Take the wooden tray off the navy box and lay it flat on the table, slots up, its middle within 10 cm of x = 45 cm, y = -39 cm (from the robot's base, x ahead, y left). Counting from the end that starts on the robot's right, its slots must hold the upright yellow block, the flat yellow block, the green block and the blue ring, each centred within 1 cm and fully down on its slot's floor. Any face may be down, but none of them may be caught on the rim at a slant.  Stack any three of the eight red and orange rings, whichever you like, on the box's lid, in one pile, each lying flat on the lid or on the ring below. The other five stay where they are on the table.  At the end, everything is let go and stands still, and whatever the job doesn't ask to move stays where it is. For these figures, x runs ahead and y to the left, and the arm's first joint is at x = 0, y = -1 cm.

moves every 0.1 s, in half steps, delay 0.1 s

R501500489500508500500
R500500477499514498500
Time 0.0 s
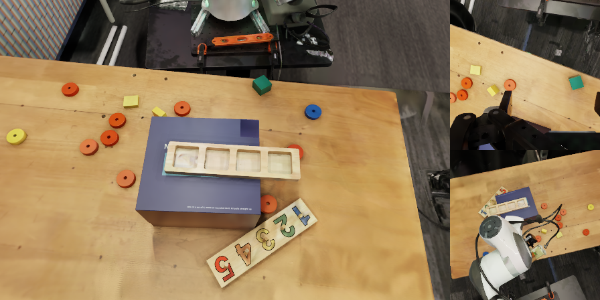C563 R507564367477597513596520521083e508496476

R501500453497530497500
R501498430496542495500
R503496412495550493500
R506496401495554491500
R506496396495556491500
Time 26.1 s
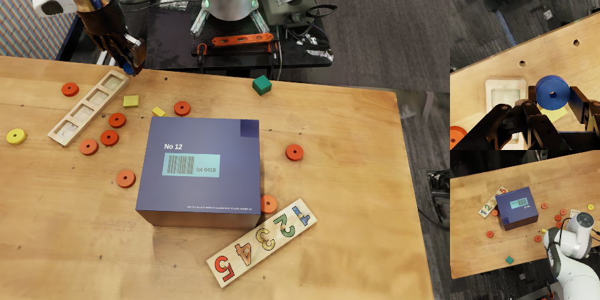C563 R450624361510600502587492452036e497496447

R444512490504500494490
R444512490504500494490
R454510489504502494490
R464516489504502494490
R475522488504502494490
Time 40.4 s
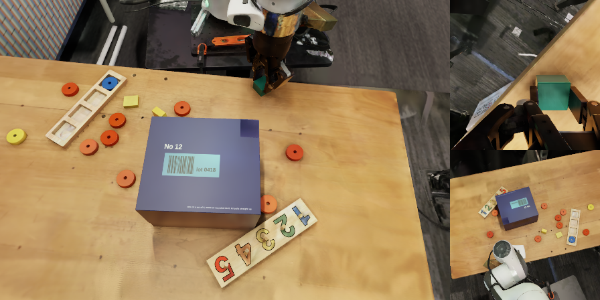C563 R526634359499600500556500417033e511495449

R498492505
R498482505
R482462502501498497490
R466442499501494497490
R444432492501492496490
R432428488500490494490
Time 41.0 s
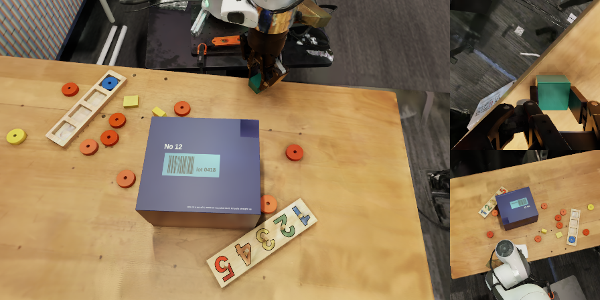C563 R521631360500600500559500419033e510495452

R423436484499490492490
R418444484499488492490
R418454482499488492490
R419458479502488493490
R418462478502488493490
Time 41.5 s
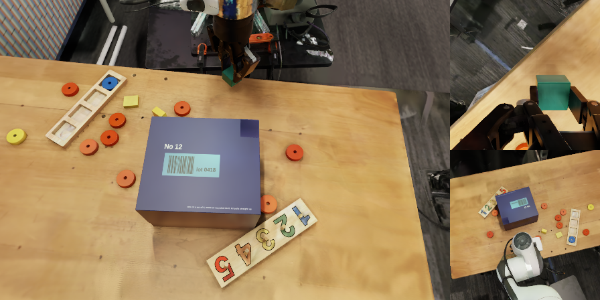C563 R504625359503600500565498424033e508494458

R417462476501488491490
R417466474501488491490
R414468473501488491490
R414472471501488491490
R412476467504488492490
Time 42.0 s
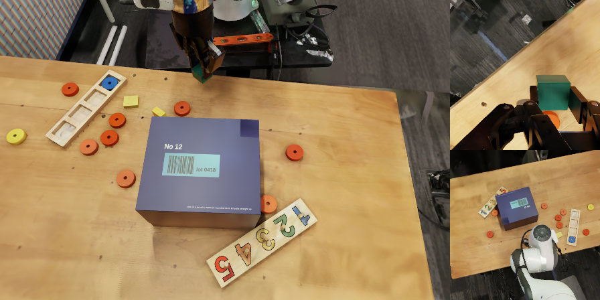C563 R489622359506600500571496429033e505494458

R412480465504488492490
R411482463504488492490
R409484464503488490490
R409486464503488490490
R407486463503488490490
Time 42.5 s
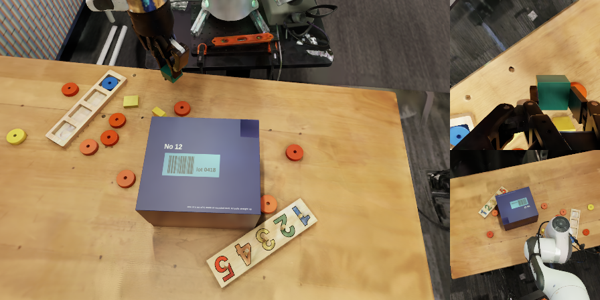C563 R471621357509600501577494436033e501495452

R407486463504486492490
R404488461504486492490
R404488461504488492490
R404490461503488490490
R404492461503488490490
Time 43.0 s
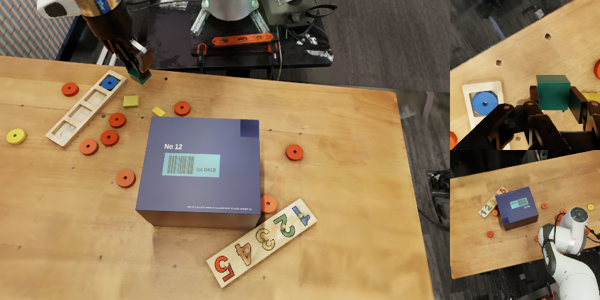C563 R454621355512599503582492443033e497496444

R401496460503488490490
R403498459503488490490
R430498463504490492490
R436502463504492492490
R445504464502492493490
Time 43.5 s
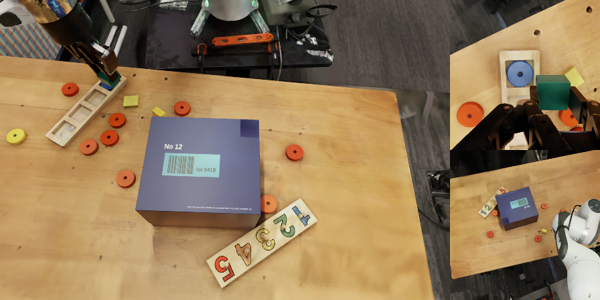C563 R438622354515599505585490449033e492499436

R445506464502494493490
R457502468502496495490
R468508469
R479510471
R486512471
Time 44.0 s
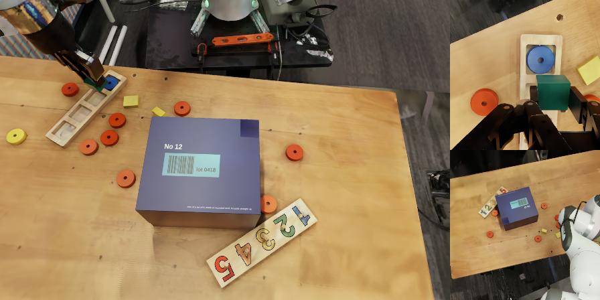C563 R432625353515599507587490452033e488502430

R486510473
R486510473
R484510472
R484510472
R483508470
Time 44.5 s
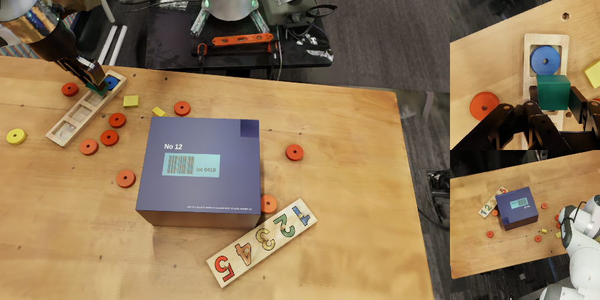C563 R431629353517598509587490452033e487504428

R485502469
R487498469
R487494469
R487492469
R487492469
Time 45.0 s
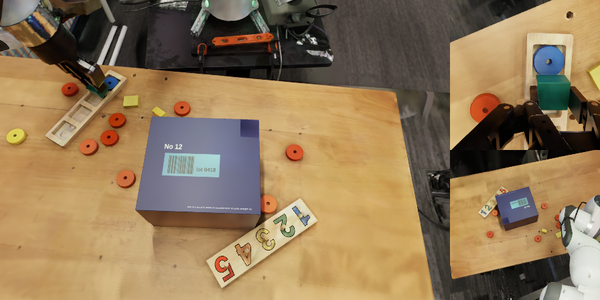C563 R431630353517598509587489452033e487504426

R489494474
R493498481
R499502490
R503502497
R504500501
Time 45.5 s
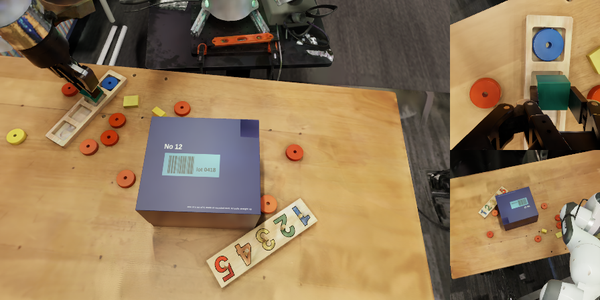C563 R429630349517598507587489451033e486505425

R506498504
R506496504
R504496505
R504496505
R504496505
R503496503
R503496503
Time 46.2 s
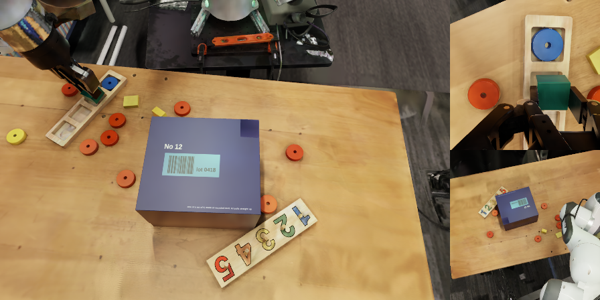C563 R429630349517598507587488451033e485506424

R503496501
R500498500
R498502501498502501490
R497504499
R497508499
R492508496
R485508494
R485508494
R487508494
R491510493
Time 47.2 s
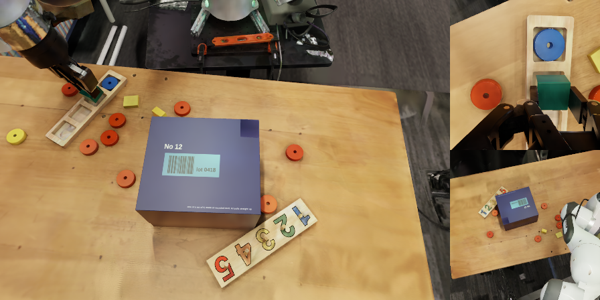C563 R428630349517598506586488451033e485506424

R494510494
R494510494
R494510494
R494508496
R494504496
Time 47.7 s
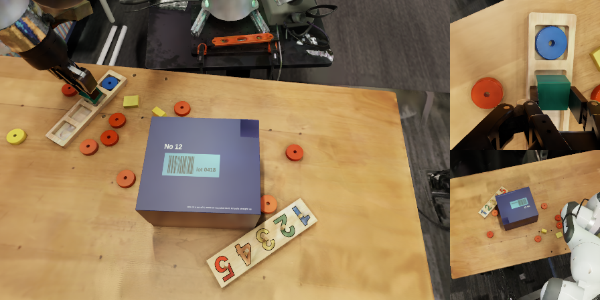C563 R428631349518598507586488451033e485506424

R497504497
R497506499
R499508498
R500512500
R500508500500500500519
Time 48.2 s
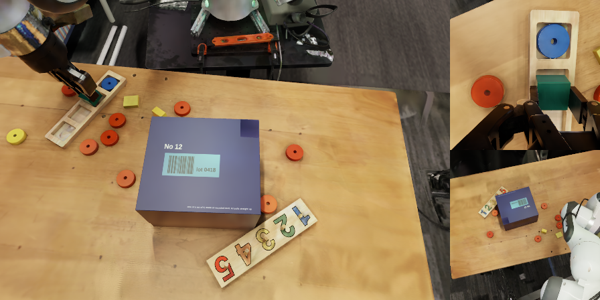C563 R427632348517598506586488451033e484507423

R500506500500500500519
R500502500500500500519
R500500500500500500513
hold
hold
